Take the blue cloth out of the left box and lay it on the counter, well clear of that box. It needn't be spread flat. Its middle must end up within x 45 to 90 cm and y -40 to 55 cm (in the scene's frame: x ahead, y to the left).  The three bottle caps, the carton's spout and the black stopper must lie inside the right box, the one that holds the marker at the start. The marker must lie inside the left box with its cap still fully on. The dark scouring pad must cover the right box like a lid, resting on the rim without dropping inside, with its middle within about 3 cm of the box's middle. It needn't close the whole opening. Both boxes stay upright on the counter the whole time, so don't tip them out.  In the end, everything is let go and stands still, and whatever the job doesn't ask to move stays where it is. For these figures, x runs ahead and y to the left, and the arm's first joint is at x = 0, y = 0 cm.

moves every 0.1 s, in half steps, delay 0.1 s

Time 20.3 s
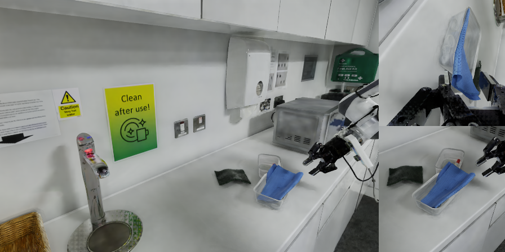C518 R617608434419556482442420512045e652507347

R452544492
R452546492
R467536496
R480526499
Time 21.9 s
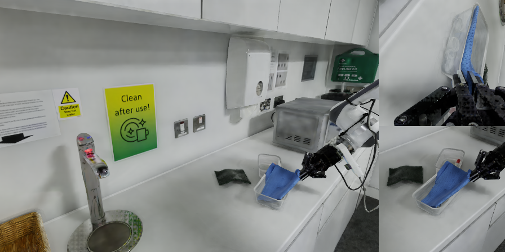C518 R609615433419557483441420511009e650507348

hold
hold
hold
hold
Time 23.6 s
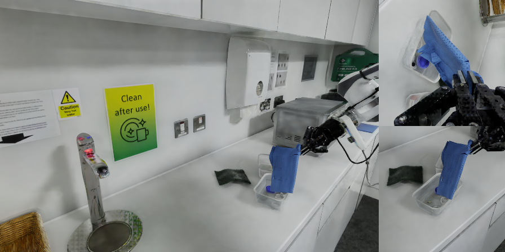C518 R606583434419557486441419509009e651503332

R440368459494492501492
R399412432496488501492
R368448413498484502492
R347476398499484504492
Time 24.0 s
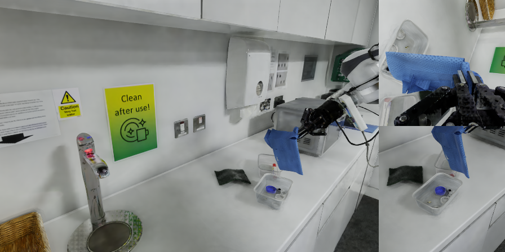C518 R597569429420557483441419505009e651502325

R340492395501486506492
R342498395503488506492
R346498396503490506492
R349496398503490508492
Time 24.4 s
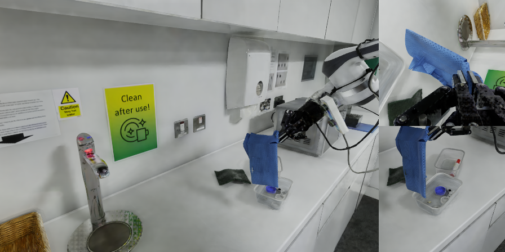C518 R573568415421556475442418497009e649502318

R349496398503490508492
R349496400503490508492
R349496400503490506492
R347494402503490506492
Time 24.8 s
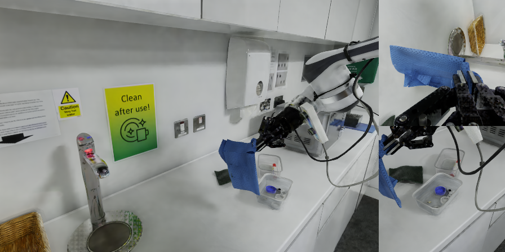C518 R549570400422555471445417489009e648502313

R347494402503488506492
R346496405503488508492
R341498409501488508492
R342516415501486508492
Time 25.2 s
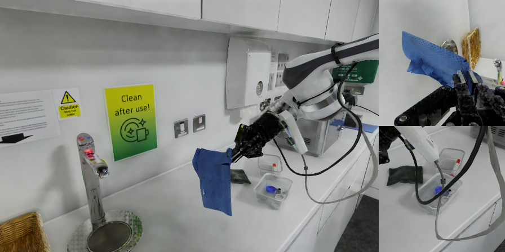C518 R527571383423556468448417481009e645502313

R343534421501486508492
R372580441499490508492
R402618458497494507492
R438636482495496505492
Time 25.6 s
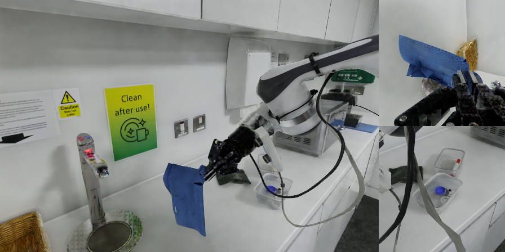C518 R508579370425556465450417475009e639503319

R463640498495498505492
R482626513497500505492
R491614520
R496602525
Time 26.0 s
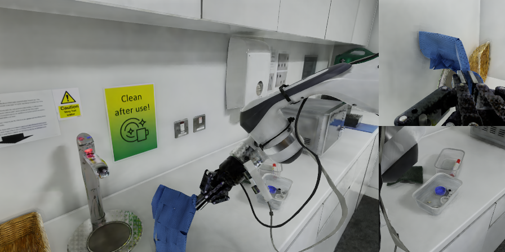C518 R504601369425555463451416476009e631505330

R501598528
R503598532
R504600536
R498570527497502505532
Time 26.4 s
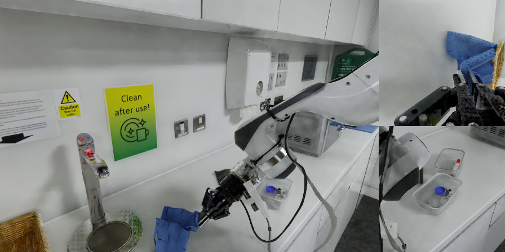C518 R506617372425555463451416475009e626508338

R489538520497502505532
R482508515499502504530
R480492512499502504521
R480486512499502504513
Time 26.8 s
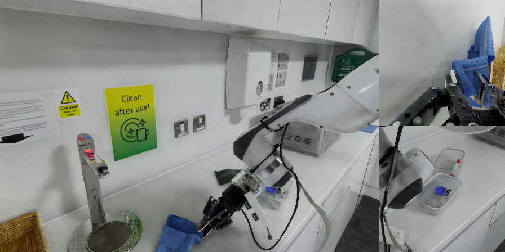C518 R507625374425555462451416476032e623511344

R483490509
R485492507
R490498502
R494502499
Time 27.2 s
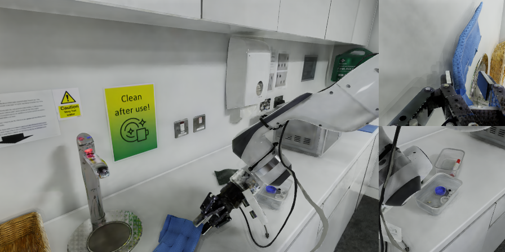C518 R506624375424554463452416476041e622511344

R498502498
hold
hold
hold
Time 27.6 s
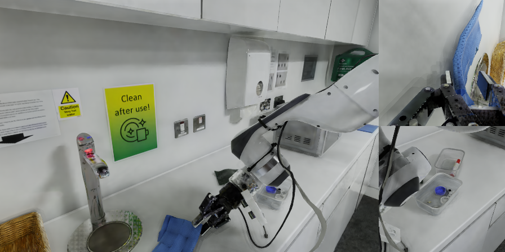C518 R505624375424553463452415477041e622512344

R502496498
R501496496
R501496496
R502498498
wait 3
R524492510
R546484521
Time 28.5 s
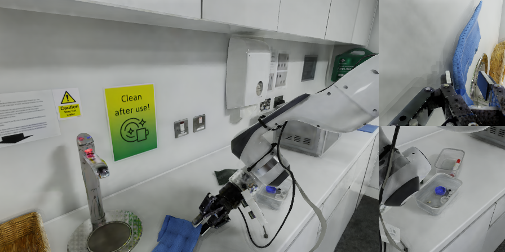C518 R505624375424553462452415477041e622512344

R564468530
R580456529
R590422527
R593390523
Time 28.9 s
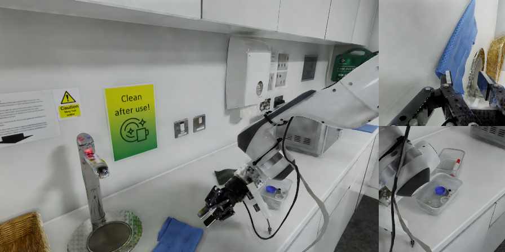C518 R511620381423551463454414478041e625510343

R610390536511494484500
R628404549520490472500
R645446567529484458495
R653482579536480449495
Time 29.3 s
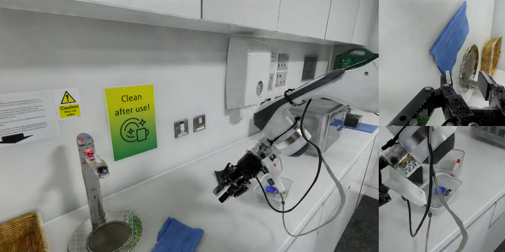C518 R525604389428558463450419470040e634505334

R651508590539476445493
R645516599539476445500
R639518604541474444494
R638516608541474444500
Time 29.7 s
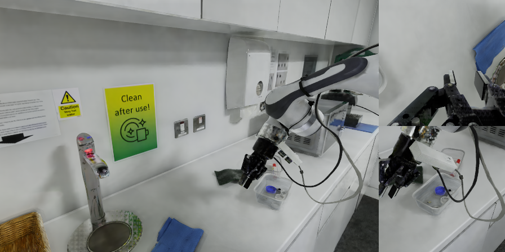C518 R548604403451582471437443448033e639503330

R638512610541474444494
R637510613541474444500
R626518608541476444495
R613526604542476446500
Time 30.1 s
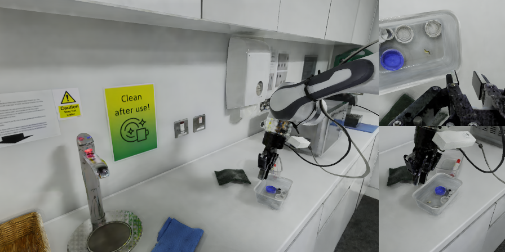C518 R570607419480597486434476429026e640503331

R575546583530482462500
R542564568519490481500
R516556546511496492500
R508540533508498497500
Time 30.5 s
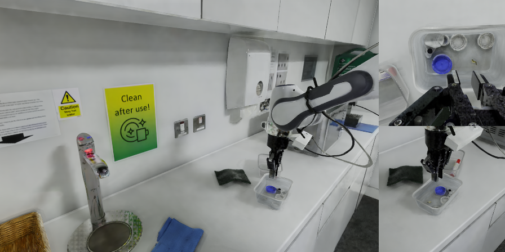C518 R583614430499600497437497422024e639504334

R502520522508498499500
R499504518508498499500
R499498516508498499500
R498498514508498499500
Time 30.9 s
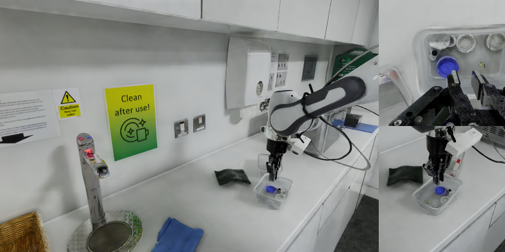C518 R583616431500600497437498422024e638505337

R498500513506498499500
R499500506
hold
hold
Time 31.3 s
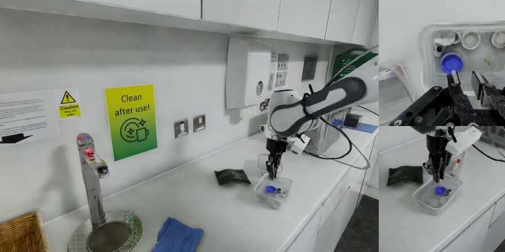C518 R583616432500600500438500421024e638505337

hold
hold
hold
hold
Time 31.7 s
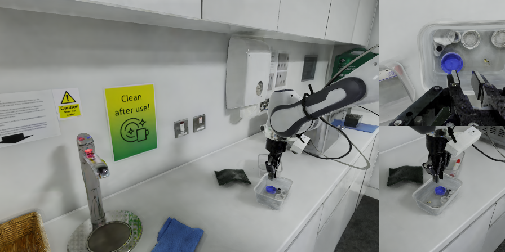C518 R583616432500600500438500422024e638505337

hold
R499528496500498500500
R497552494500496500500
R497566494
R497570496
R496564501
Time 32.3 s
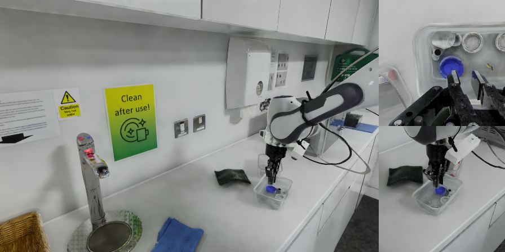C518 R583623432500600500439500421024e637506339

R496558503
R496538503
R496520501
R496504501
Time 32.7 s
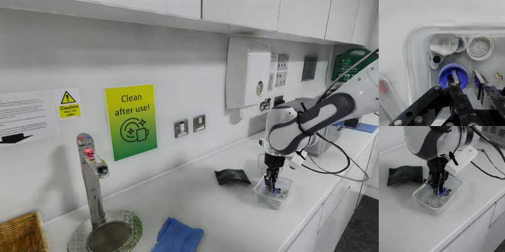C518 R583631432500600500439500421024e636507343

hold
hold
hold
hold
R500500500500498500477
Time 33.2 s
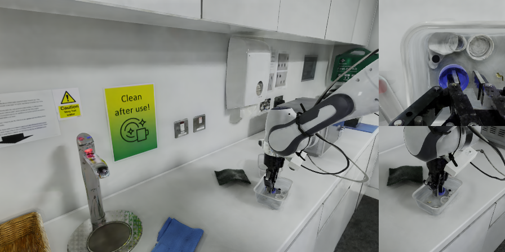C518 R582631432500600500439500420024e635507344

R502500502500498500477
R502500502500498500479
R504500501500500500488
R504500501
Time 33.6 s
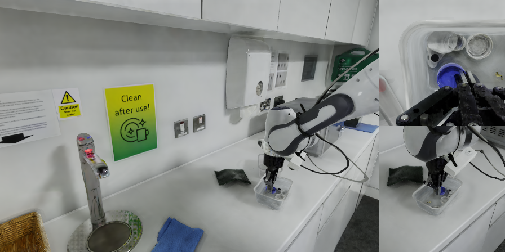C518 R582631432500600500440500420005e635507344

hold
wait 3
R499462496
R499426494
R503378508500496500496
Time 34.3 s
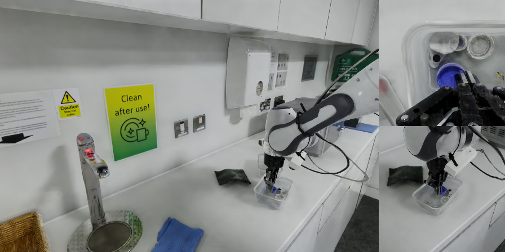C518 R582630432500600501439501420004e636507343

R510342521498494498496
R526366569496484499496
R540408613496474501496
R548460648494468499496
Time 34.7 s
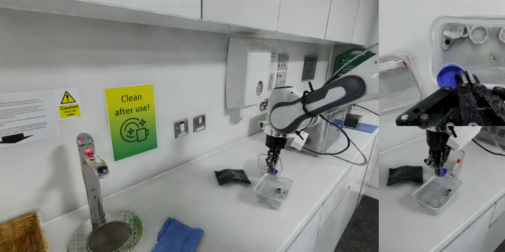C518 R585609440500600504445503417004e638506340

R551496670492466499496
R547516681489466498496
R542522686489464498496
R527542658492470499496
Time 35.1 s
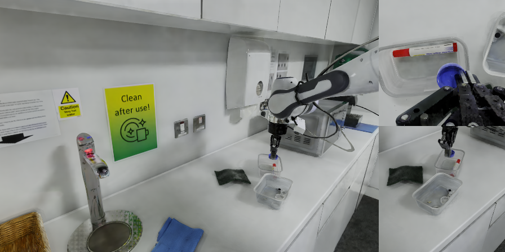C518 R594607464500600503459503409004e636511353

R516558631492476499496
R505580588494484499496
R496590558494490499496
R492596538494494501496
